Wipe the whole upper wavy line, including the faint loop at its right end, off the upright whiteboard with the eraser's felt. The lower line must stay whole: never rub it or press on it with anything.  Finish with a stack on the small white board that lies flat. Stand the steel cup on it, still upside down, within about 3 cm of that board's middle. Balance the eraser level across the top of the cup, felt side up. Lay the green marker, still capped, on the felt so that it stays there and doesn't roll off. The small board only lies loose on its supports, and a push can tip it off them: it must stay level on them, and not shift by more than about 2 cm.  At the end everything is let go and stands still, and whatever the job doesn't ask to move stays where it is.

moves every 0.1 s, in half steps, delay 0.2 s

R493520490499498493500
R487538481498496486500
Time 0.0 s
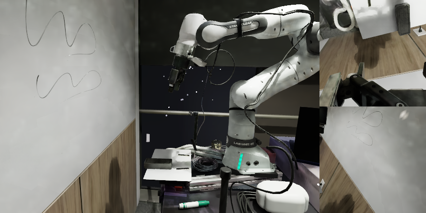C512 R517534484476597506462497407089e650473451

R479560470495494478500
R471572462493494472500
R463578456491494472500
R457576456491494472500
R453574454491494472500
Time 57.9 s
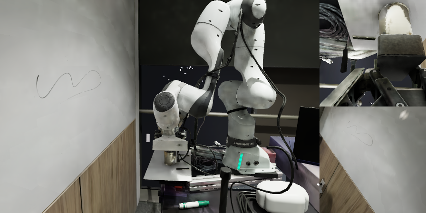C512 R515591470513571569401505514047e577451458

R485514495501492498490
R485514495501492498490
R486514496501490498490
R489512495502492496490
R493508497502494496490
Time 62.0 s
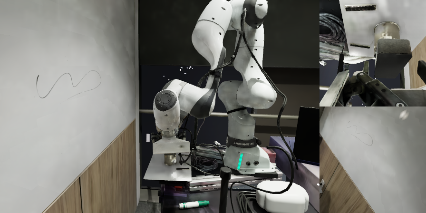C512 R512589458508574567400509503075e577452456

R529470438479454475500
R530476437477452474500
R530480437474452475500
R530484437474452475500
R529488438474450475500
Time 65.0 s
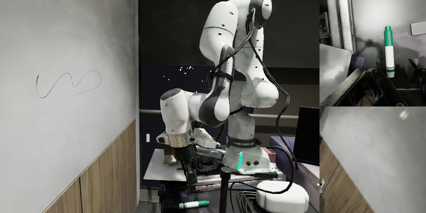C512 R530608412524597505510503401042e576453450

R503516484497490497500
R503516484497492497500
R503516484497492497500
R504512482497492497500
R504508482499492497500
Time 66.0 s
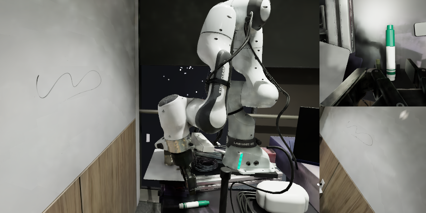C512 R530612412526596505514501401042e573454445

R502502490
hold
hold
hold
hold
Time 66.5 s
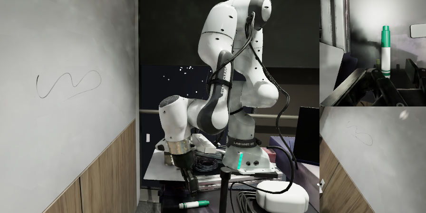C512 R531613409526596505516501401042e573455444

hold
R505516504
R508534506
R511550510
R513556510
R514554513
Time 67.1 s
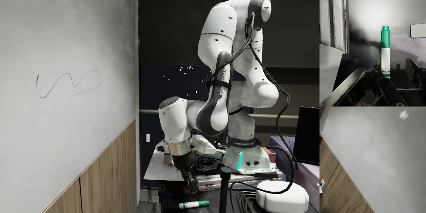C512 R531615409526596504516500401042e572456443

R508538510
R505530509
R502522505
R503520503
R501516503
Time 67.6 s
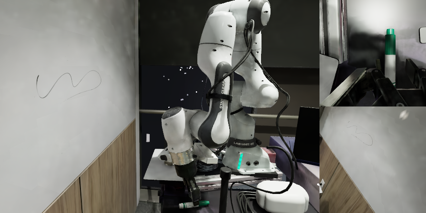C512 R533623411527596505517501401042e568459436

R500516504
R498518504
R498514504
R497512503
R497510501
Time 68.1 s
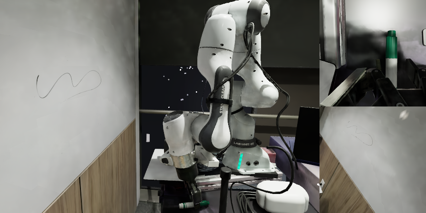C512 R534626411526596505517501401042e566461434

R497508501
R497504501
R497502503
R495500502
R495500502500502500460
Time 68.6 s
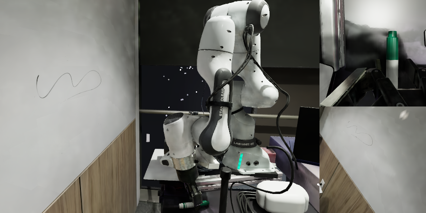C512 R535627411526596505517501401042e565462432

R495500502500502500460
R497500503500500500461
R499500502500500500471
R499500502500500500480
R500500500500500500482
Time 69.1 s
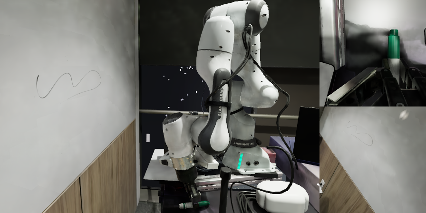C512 R534627411527596505516501401019e565462433

R500500500500498500482
R500500500500498500482
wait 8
R499474502
R499448502
R495404511500504500490
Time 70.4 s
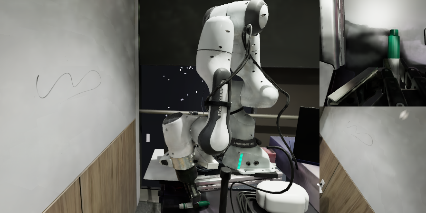C512 R534627411527596505517500401018e565461434

R494364517499508497490
R488342534497514497490
R487336547497518497490
R487350562495520496490
R483364569496520494490
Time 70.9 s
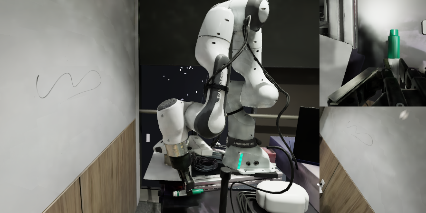C512 R527613414525597507517503401018e571455445

R482380576496522494490
R478390576498520495490
R478402576498520495490
R480410577499520493490
R485424579499518493490
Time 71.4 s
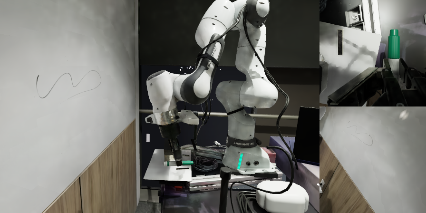C512 R519592427526596503507501400018e584450465

R489436581501518494490
R497450582501516494490
R501458582498514495490
R508468583498514495490
R510474584496512494490e534502522
